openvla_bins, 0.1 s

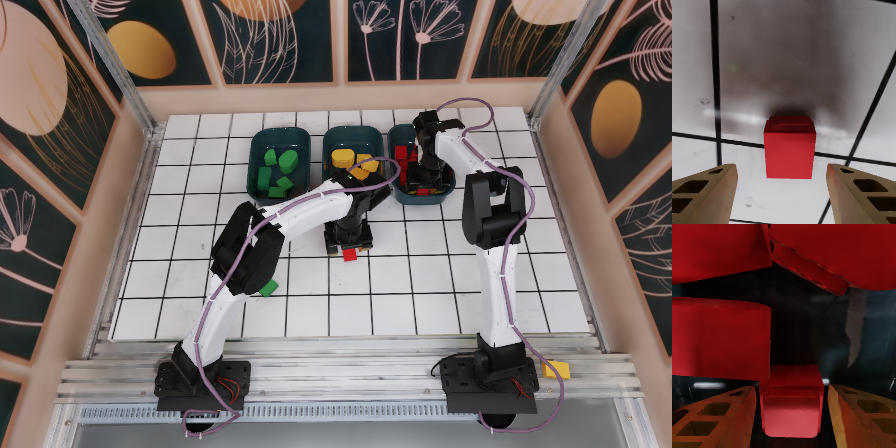R 231 -90 1119, 1 42 91, 100 1 -2, 41. L 29 62 1025, 1 52 86, 99 -15 8, 51. Camera 956, -2 -50 -87

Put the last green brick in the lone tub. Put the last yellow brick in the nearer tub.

128 118 102 130 128 131 112 123 123 118 131 136 136 142
